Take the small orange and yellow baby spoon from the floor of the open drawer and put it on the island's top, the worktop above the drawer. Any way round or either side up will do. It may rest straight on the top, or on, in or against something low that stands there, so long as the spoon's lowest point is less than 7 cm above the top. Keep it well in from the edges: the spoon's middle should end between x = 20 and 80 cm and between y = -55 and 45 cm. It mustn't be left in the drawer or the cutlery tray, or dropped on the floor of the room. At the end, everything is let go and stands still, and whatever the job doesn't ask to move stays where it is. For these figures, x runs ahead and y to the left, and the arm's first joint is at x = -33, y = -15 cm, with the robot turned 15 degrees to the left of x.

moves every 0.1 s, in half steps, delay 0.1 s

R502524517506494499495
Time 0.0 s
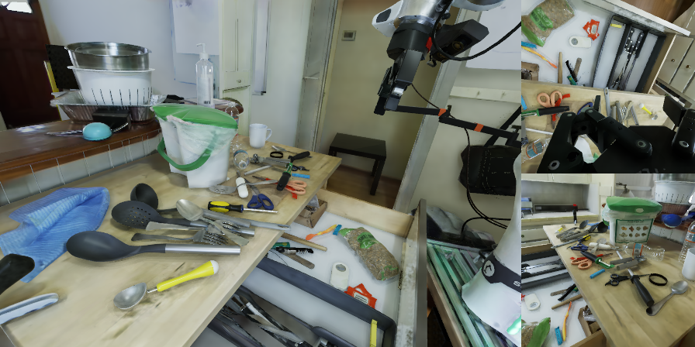C526 R564533379477594476476470408088e687481343

R507550534512488501495
R506550536512488501500
R508562547514484501492
R508568555516482500492
R509576563520478500495
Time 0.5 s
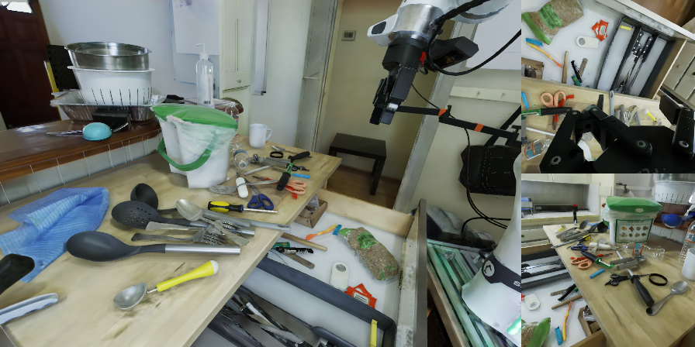C526 R565541383479596479481475405077e686480343

R510582566520478500493
R510584566520476500493
R512584566520476500493
R512584566521476498493
R512584566523476499493
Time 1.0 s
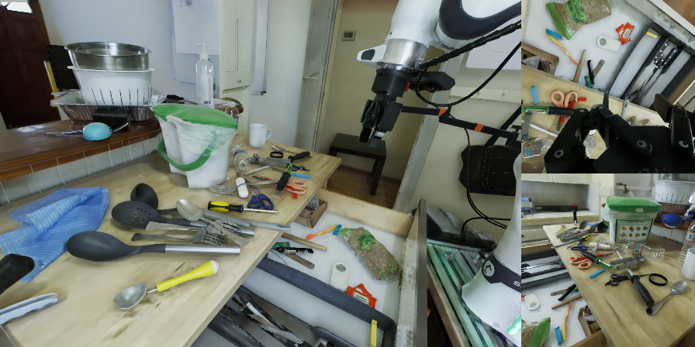C526 R566554393482597486493485401067e684479345

R512584566523474499495
R511584564521474496493
R511586562521472496493
R509586561521472496495
R510588559521472496493
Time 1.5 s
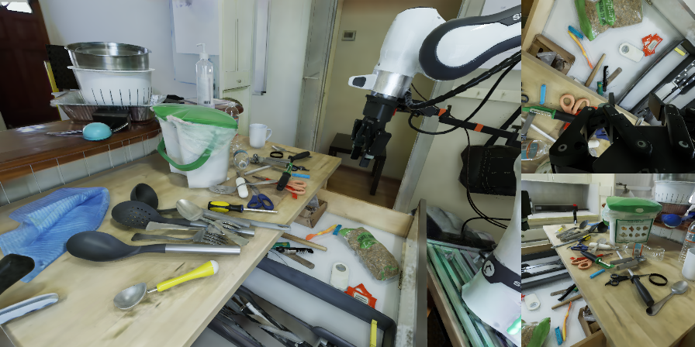C526 R568571404485599497510498401053e678476348

R508590559521470496493
R506584555519470496494
R507586553517472496495
R505588550517474496495
R504584548517476496495
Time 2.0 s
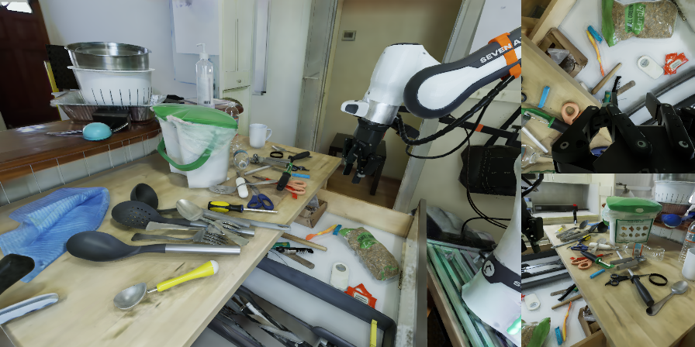C526 R568587412488599505527508404044e669473352

R503588544513480499500
R501592543510486500500
R501594543508488500500
R497596540508490500494
R494598536508490502494
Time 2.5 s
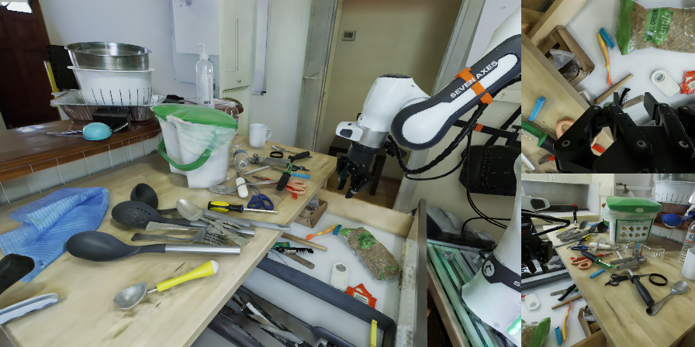C526 R569602418488599510535514407041e656471356

R489598530506490501500
R490600528506490501500
R490602528508490502500
R490596528508488500500
R492574527509490498500e380534517
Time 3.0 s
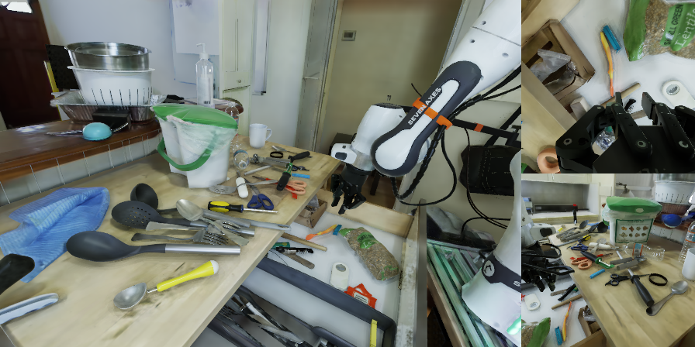C526 R568619421485598511539516409035e634472362

R490566526509490498495
R490556528508492500495
R490546528506494501500
R490538526504494501500
R491530525504496501500
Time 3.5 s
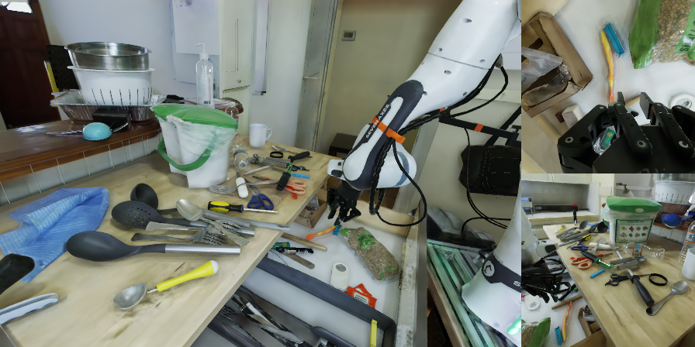C526 R567632423486598514544519412030e616478366

R491524521503496503500
R490520518503496503500
R492518517
R492516517
R492516517
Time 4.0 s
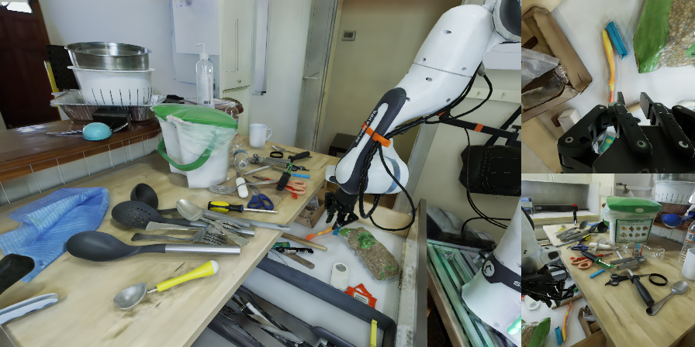C526 R567638424485598514546519413030e613482373

R493510515
R493506515
R495500515
R495498513
R495496513
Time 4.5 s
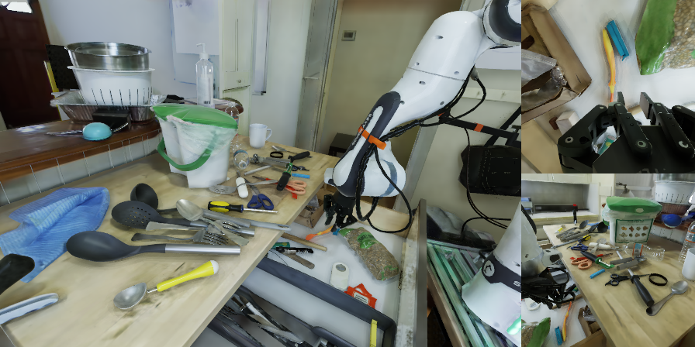C526 R566640424485598513547519414030e612483375

R495496513
R495496511
R498498508
hold
hold
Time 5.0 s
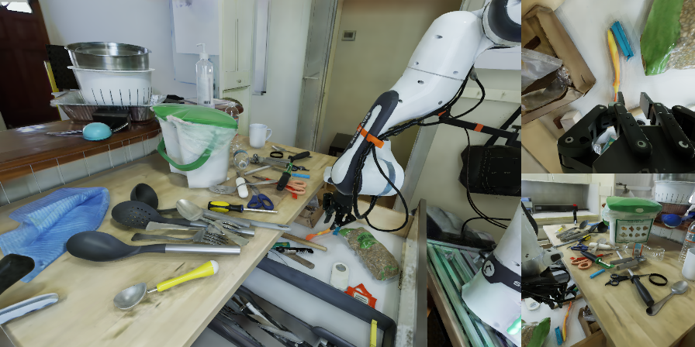C526 R566639426484598515546520414030e612483376

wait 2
R500512508500502498500
R500526520498504498500
R500538529497506495500
R501546535495508495500
R501552535493508492500
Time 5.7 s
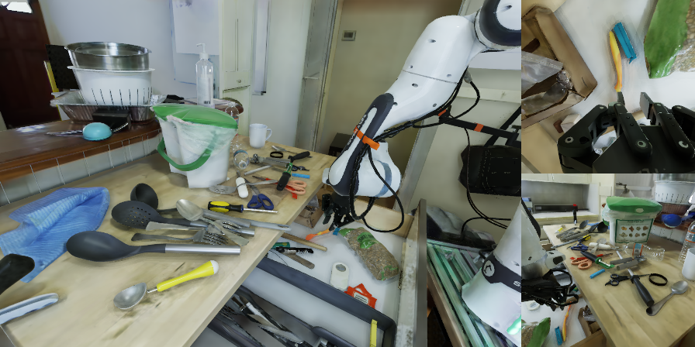C526 R566642428485598515545520413030e610485378

R496554528492508492500
R492552519491506494500
R489548512491504494500
R491538504491504494500
R493530503493504496500
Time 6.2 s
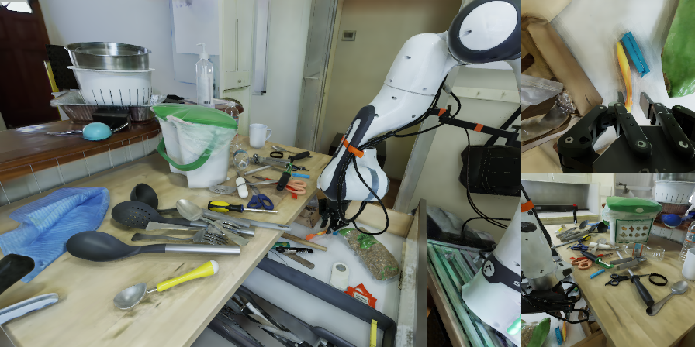C526 R566651433489599513543516411030e604492383

R494518499495502497494
R495508495494502499494
R497502495494502499500
R497500493
R497498493
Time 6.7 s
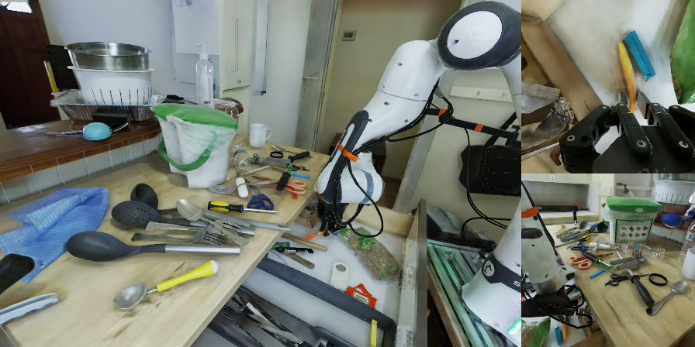C526 R565654434490599512543515411024e601495385

R499500494
R499498494
R499498494
R499498494
R499498494
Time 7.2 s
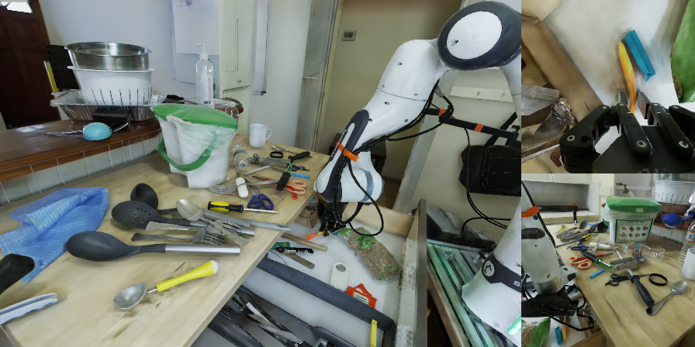C526 R565654434491599510542513410024e601495385

R499498494500500500476
R499498494500500500476
R501498496500500500480
R502498500500500500488
R504496501500500500489
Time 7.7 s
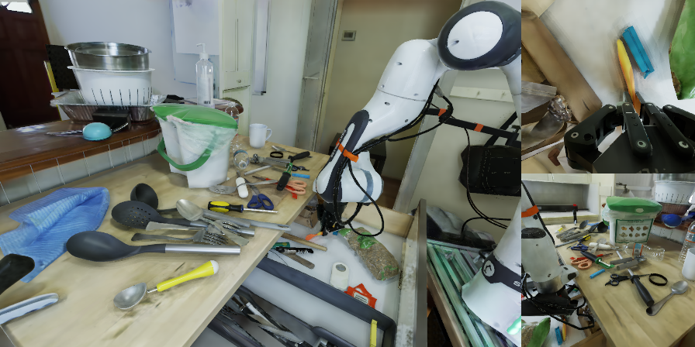C526 R565654433491599509542512410011e601495384

R504496501500500500489
R504498501
R504496501
R504496501
R504498501
R504484499
R505470495
R517436487
